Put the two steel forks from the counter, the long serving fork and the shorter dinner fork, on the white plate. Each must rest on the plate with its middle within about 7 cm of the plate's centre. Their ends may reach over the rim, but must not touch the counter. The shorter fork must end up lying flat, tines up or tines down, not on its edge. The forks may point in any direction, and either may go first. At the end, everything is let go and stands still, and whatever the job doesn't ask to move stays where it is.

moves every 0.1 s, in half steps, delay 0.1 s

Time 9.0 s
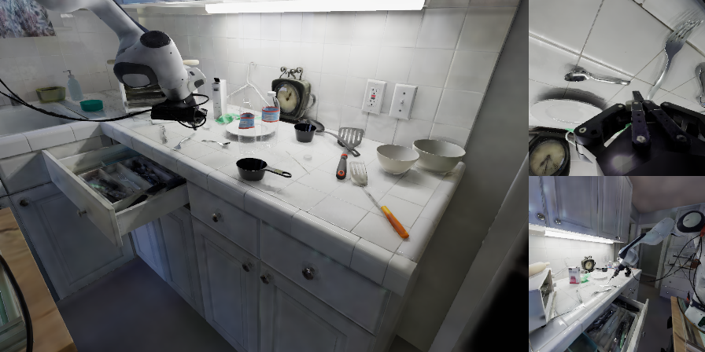C528 R441584491509583555401500516001e369467390

R481506505502500500540
R453514512502500500540
R428522520504502499531
R436520515502502498522
R435528511502500498514
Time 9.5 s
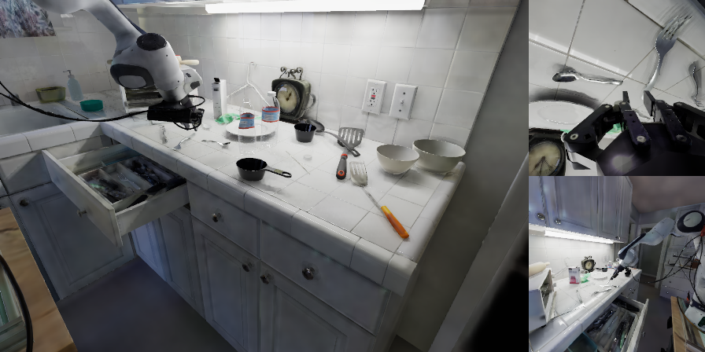C528 R433587495508582556401498516040e368468391

R440536508501500496505
R458548505
R474560504
R490558502
R502550502
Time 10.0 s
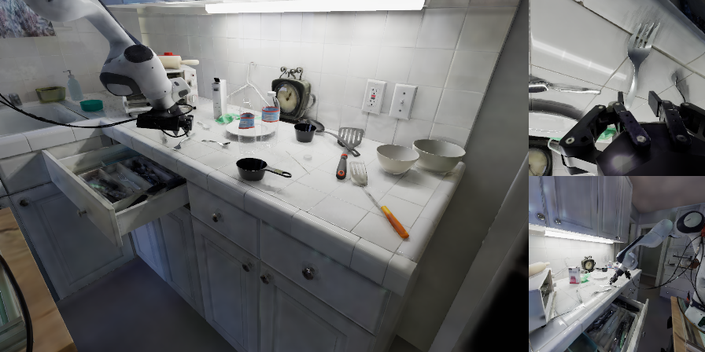C528 R426596497508583556401499516042e369470395

R507530505
R507516505
R503504506502500498460
R501500504502500498460
R498498502502500498460
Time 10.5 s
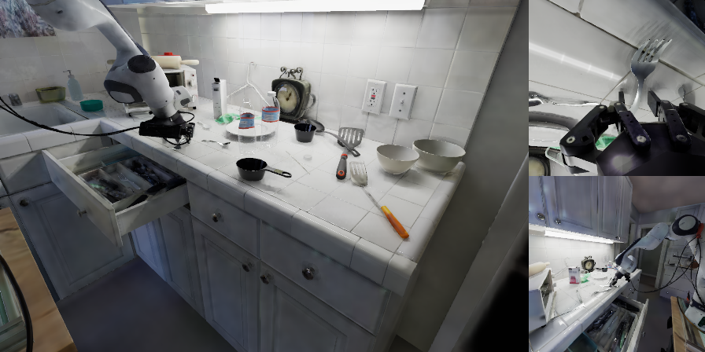C528 R427599497508582556401499517026e372472396

R498500500502500498470
R498500498502500498479
R500500498500500498488
R502480498500500498490
R502460498500500498490
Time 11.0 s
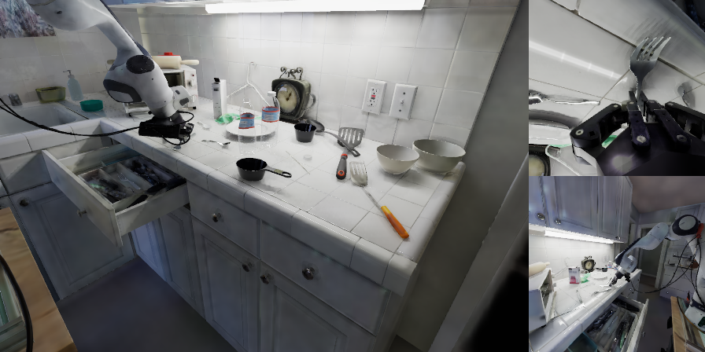C528 R426599498509582557401499517010e371472396

R500422498500500498490
R497388496
R488404492
R475434484499502506490
R472468476497500509490
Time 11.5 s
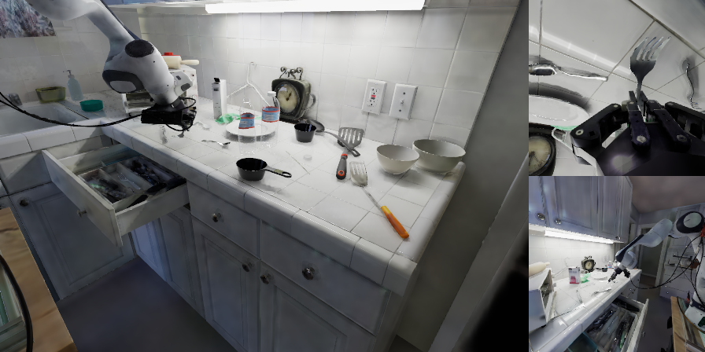C528 R429585500513580558401503517010e368468394

R475490474495500509490
R478496477495500509490
R479494481495500509490
R481490485497500507490
R486488490
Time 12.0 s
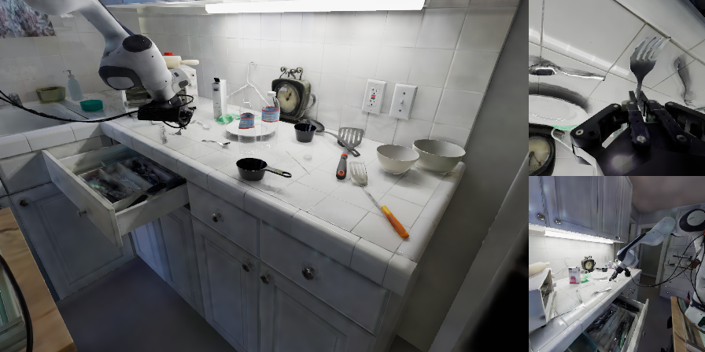C528 R427585498510582556401501516010e365466392

R491490495
R498496498
hold
R502504502
R503504504
